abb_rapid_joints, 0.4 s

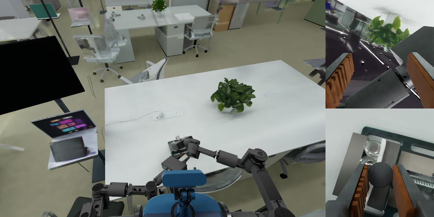R joints 18 89 -66 -113 -62 -138, 525 -46 91, 44 28 -86, 49 -87 -3, 18. L joints 10 77 -108 16 47 78, 368 -78 208, 64 -74 -17, 63 65 -43, 43. Camera -41 78 1137, 67 -2 -75, -3 -100 0
T_ROB_R: MoveAbsJ [18.1,89.4,-66.4,-113.0,-62.4,-138.5], vmax, fine, tool0;
T_ROB_R: g_MoveTo 18.1;
T_ROB_L: MoveAbsJ [9.5,77.4,-107.7,15.8,46.7,77.5], vmax, fine, tool0;
T_ROB_L: g_MoveTo 42.8;

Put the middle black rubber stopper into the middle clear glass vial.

T_ROB_R: MoveAbsJ [17.3,90.8,-66.9,-117.7,-60.9,-137.3], vmax, fine, tool0;
T_ROB_R: g_MoveTo 11.3;
T_ROB_L: g_MoveTo 42.3;
